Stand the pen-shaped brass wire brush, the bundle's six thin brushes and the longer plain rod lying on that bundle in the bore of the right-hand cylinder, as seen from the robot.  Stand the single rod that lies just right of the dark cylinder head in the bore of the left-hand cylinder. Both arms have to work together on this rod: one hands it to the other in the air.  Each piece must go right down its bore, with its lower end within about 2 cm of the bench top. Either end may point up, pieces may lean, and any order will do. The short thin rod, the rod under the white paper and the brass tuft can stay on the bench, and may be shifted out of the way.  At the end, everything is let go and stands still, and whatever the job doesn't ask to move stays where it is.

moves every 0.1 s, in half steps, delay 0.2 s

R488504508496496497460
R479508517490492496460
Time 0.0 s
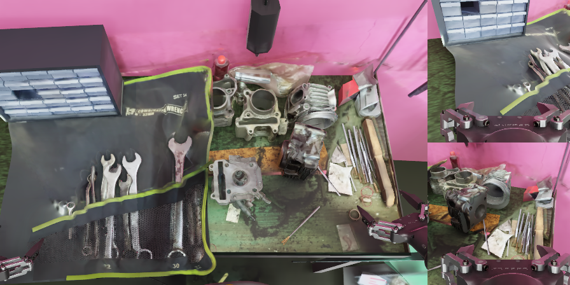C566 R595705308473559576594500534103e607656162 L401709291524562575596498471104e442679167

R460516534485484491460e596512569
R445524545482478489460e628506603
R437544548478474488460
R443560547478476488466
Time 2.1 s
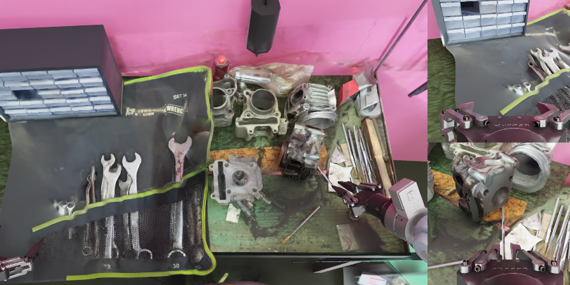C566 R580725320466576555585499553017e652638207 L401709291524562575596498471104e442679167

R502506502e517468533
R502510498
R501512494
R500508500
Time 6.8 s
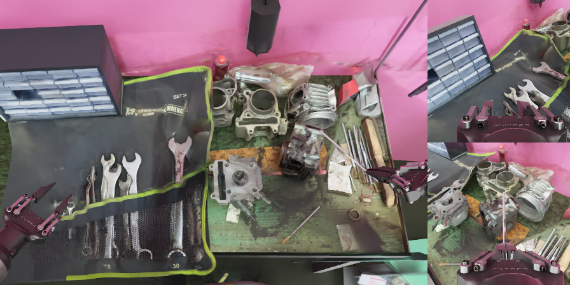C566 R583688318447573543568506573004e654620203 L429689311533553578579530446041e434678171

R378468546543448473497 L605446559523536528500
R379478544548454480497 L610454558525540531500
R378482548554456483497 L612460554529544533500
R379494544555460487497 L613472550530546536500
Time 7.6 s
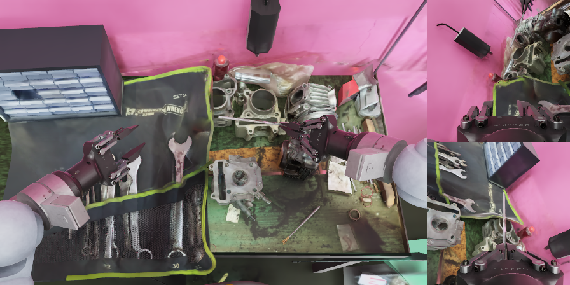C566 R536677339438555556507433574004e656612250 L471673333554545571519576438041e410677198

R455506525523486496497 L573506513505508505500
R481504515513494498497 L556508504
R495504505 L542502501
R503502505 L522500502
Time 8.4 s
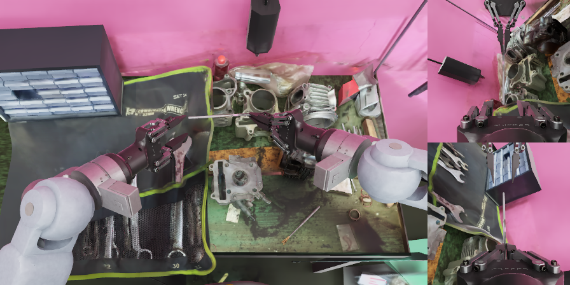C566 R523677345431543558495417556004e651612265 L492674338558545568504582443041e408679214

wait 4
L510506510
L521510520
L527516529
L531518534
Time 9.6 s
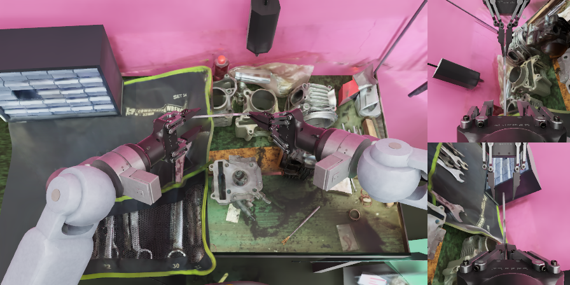C566 R523678345431543558495417556004e651612265 L499677344558545568504582443041e412683222

L498500502500500502471
L498502502500500502490
hold
hold
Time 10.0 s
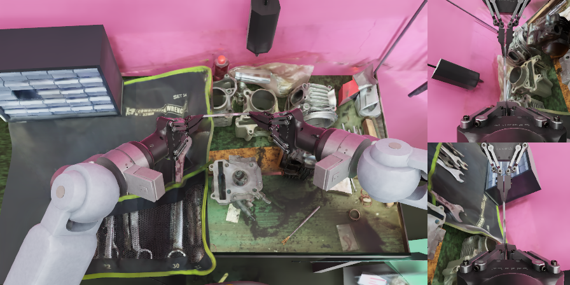C566 R523677345431543558495417556004e651612265 L500678345558545568503582443004e413683223

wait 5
R500500500500500500521
R500500500500500500521
R500500500500500500517
R500500500500500500505
hold
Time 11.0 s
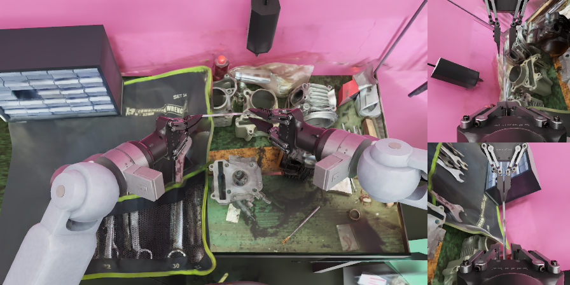C566 R523678345431543558495417556021e651612265 L500678345558545568503582443004e413683223

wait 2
R514490490
R526482478
R544472459496498499500 L501494504501504504497
R557470441492494497500 L501490508505506509497
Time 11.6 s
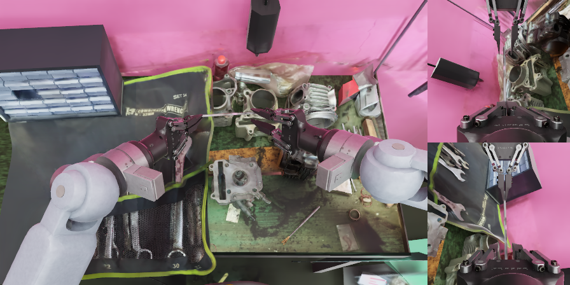C566 R525677344432544558495418557023e652612261 L500678345558545568503582443004e413683224

R571498429476484488500 L499484518509510520497
R575530420461474481500 L500482524511514528497
R581544431453470476500 L498468536516520539497
R584554435450470473500 L497466542518524548497
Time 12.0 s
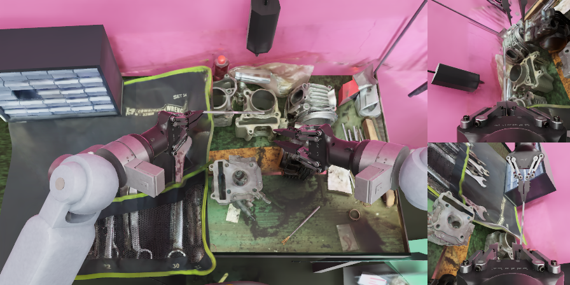C566 R537678329430557544484428568023e658612244 L500675347557548566492584447004e411681231

R579562441452468471500 L499460551523528555497
R577572440452468471500 L503464551524532559497
R566588448458472470500 L507472552524532561497
R558604457463474469500 L512480551524532561497
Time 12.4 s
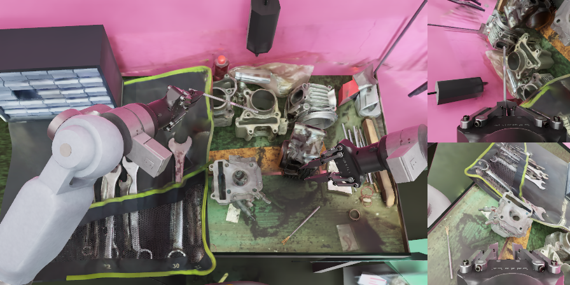C566 R553690313438579502455462581023e657611246 L500669355551558564453580464004e408672250

R543610463470476473500 L518490546524532561497e507428588
R533608475478480476500 L521496544524532561497e506426580
R519588485486488485500 L521502540524534563497
R509568495495494493500 L523504541524532563497
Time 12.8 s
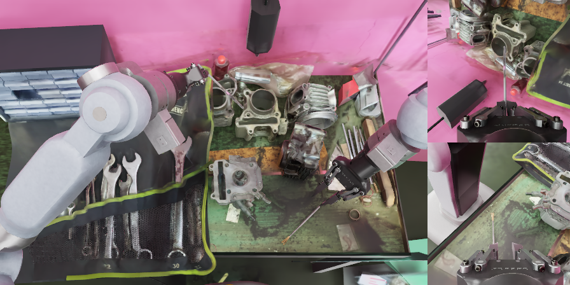C566 R563711304457586472436493576023e652610264 L503665364538567564417555492004e410660270

R506546501 L520504536521528554497e517436556
R502532500 L519506532518526548497e508430546
R500516502 L508502526516518537497
R500506502 L509504518510514526497
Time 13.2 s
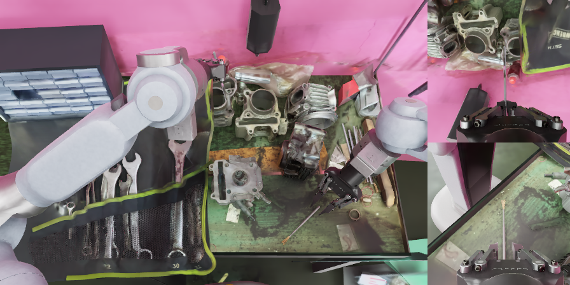C566 R565723303463587467432499574023e647612273 L507666371524569569403516519004e414648282

L507504507504508513497e500468514
L501502504e495474507
L495500503
L498504502
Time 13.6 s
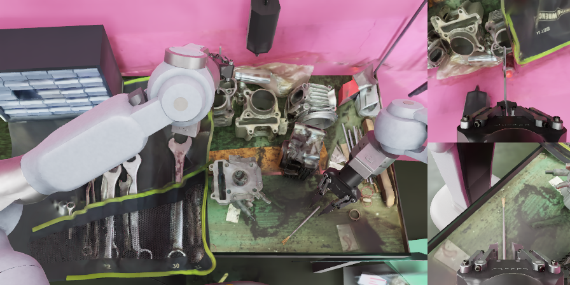C566 R565724303463587467432500574023e647613273 L509666374520567571404499527004e415641286

L498504502
L498504502
hold
hold
hold
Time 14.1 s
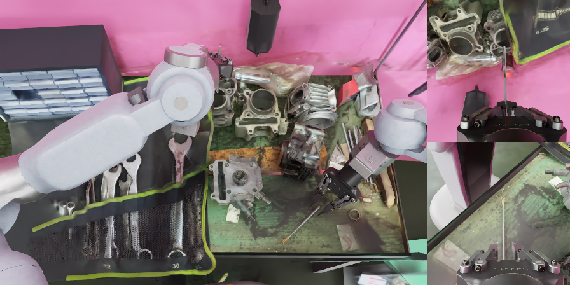C566 R565724303463587467432499573023e647613274 L509666374520567571404499527004e415640287

hold
L504514501
L508526503498500502497
L511550504e501484506
L515558507496500501497e501480508
R502510498 L505564505
R503520496 L505562505
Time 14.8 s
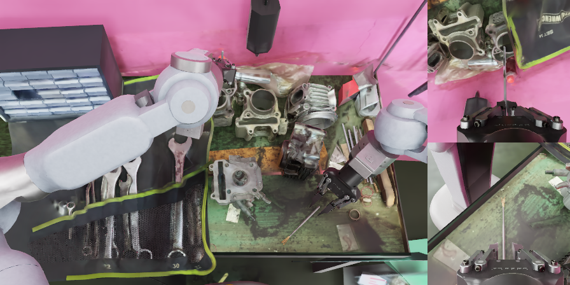C566 R565724303463587467432499573023e647613274 L510673375519569570404499527004e415640287

R505524495 L506568499496500499497
R503520496 L504568499e502500500
R502516500 L502556500496500501497e501492504
R502512500 L498548502
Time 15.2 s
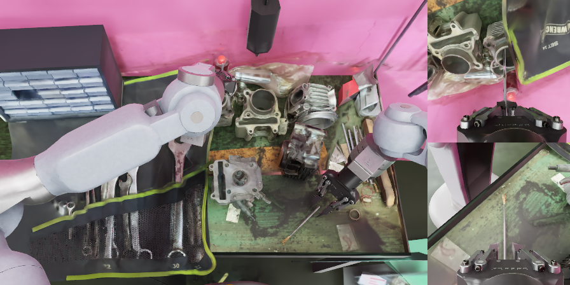C566 R566728303463587467432499573023e647613274 L511686376519570569404499527004e415641286

R504510501 L499530504
R506512501 L504528499
R506510499498502500476 L504512499498500500517
R506510499498502498476 L504504499498500500517e501490504
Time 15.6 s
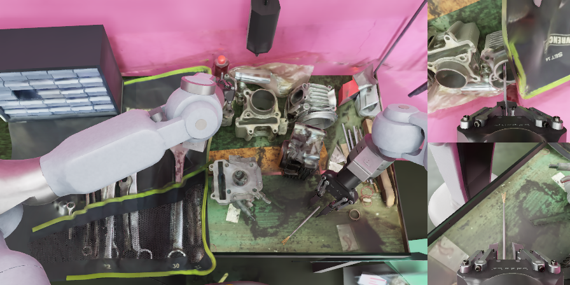C566 R565729303463587467432498573024e646614275 L511694376518571568404498527004e416641287

R509506497498502498484 L504498499500500500514e499490504
R507502497 L504498501500500500505
R507502497
R505504497
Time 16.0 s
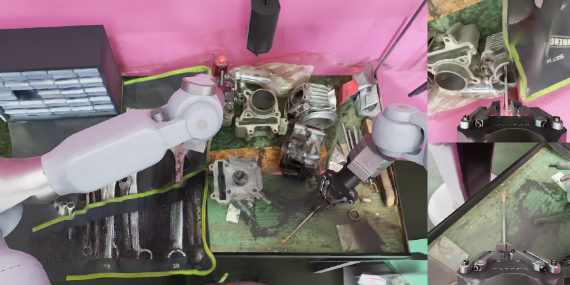C566 R565729303462586467432498573004e646614275 L511696376518572568404498527019e416641287

R505504497
R505492497 L499490494
R505482497 L496482485
R500468500 L491468472
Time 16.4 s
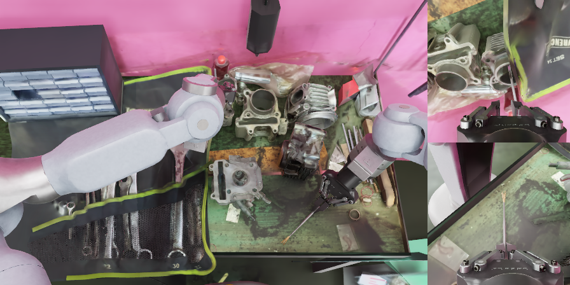C566 R566729303463587467432499573004e646614275 L511696376517572567404498527019e416641287

R493458503 L486460463
R493470503 L472458452
R493486503 L459460444e444468460
R494496499 L445464440e436466446
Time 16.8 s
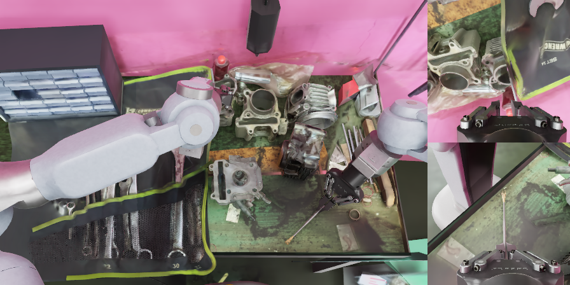C566 R567724303463587466432500574004e647613273 L508690370517572567404498526019e412638284

R496496501 L442468437
R496496501 L445476442
R496496501 L454474449
R496496499 L468480462
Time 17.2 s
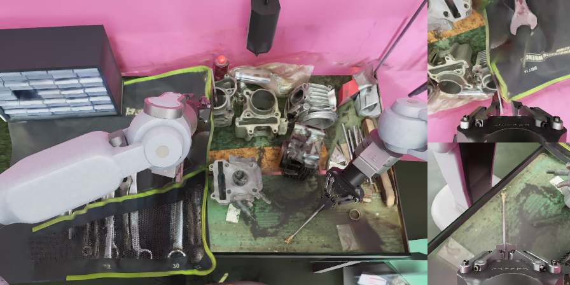C566 R567724303463587466432500574004e648612272 L496685359517572567403498526019e400633274

R496496499 L477484472
L491490484
L499494496
L502496500
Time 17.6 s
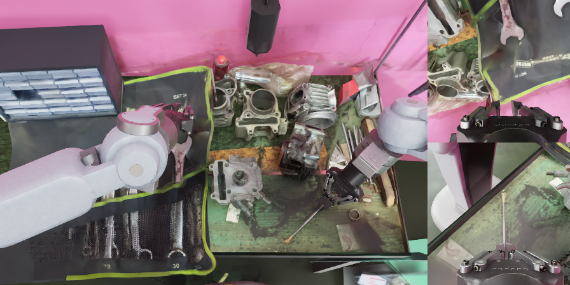C566 R566723303463587466432500573004e648612272 L490682352517572567404498526019e394631266

hold
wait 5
R497482506502498502497
R492466509501498504497
R483434517500494510497
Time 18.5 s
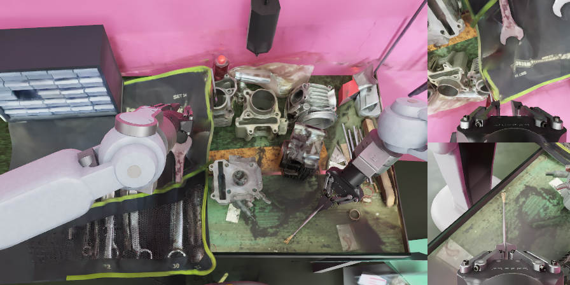C566 R566722303463587466432499573004e648612272 L490681352518572567404499527020e393630266

R478414521500490512497
R472396542513486517497
R469388551523484520497
R463390561542478526497
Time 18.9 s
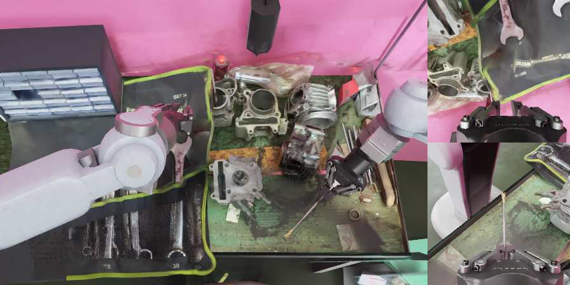C566 R563708306459584465428494570004e648609271 L490681352518572567404499527020e393630266

R459398570560474529497
R459412570570474528497
R460422568574474527497
R460432566574472521497
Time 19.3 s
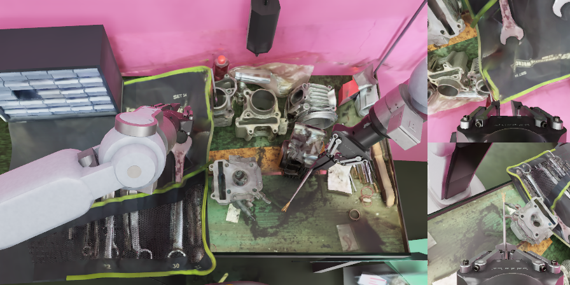C566 R555687320447584486423460549004e652607263 L490681352518572567404499527020e393630266

R459436570572470517497
R459446574572466506497
R462458577572468496497
R460468578569466486497
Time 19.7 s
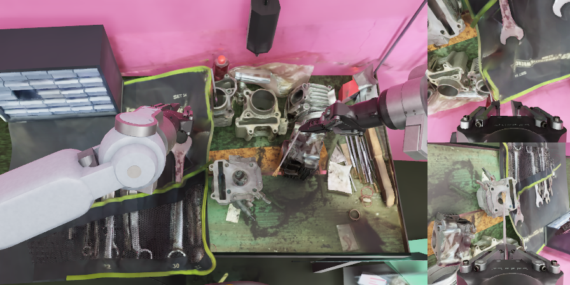C566 R548673336436575519424435503004e655609256 L490681352518572567404499527020e393630266

R462476581569468477497
R461482587570470473497e479480551
R463486585568470471497e476476555
R466508579562472468497
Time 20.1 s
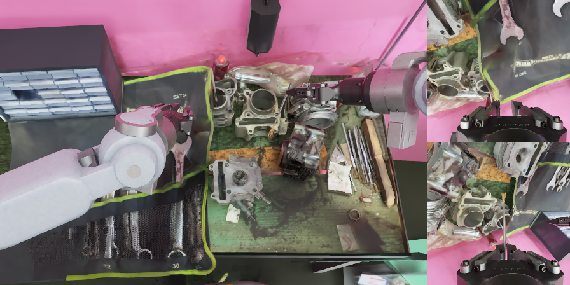C566 R541666355438566542422457454004e653609261 L490681352518572567404499527020e393630266

R470524580558476471497
R480562545529486483497
R493586517506496491497
R501592506497500495497
